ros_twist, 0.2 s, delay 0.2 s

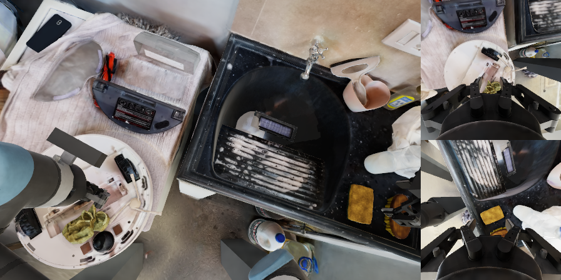R 306 -505 360, 0 0 -100, 76 -64 0, 74. L 343 208 358, -1 -6 -100, -49 -87 6, 46. Camera 311 17 935, 23 -12 -97, -3 -99 12

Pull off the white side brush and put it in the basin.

right_twist: {linear: {x: 0.000, y: 0.000, z: 0.000}, angular: {x: 0.00, y: 0.00, z: 0.00}}
right_gripper: {position: 0.074}
left_twist: {linear: {x: -0.027, y: -0.048, z: -0.048}, angular: {x: -0.04, y: 0.03, z: 0.14}}
left_gripper: {position: 0.046}
